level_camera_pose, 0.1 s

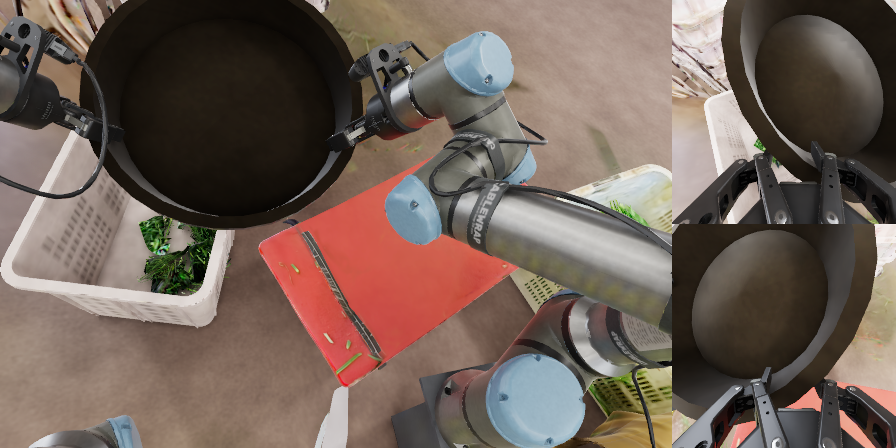R 86 576 513, -43 84 34, 72 8 69, 63. L -313 559 479, 34 83 44, 84 -6 -53, 60. Camera 857, 10 86 50, 99 -12 0
R521644378457584534572508569063 L422640370534583544584494447060

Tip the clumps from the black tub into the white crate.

R524642376457586527572515568022 L425640367535587535584488448021
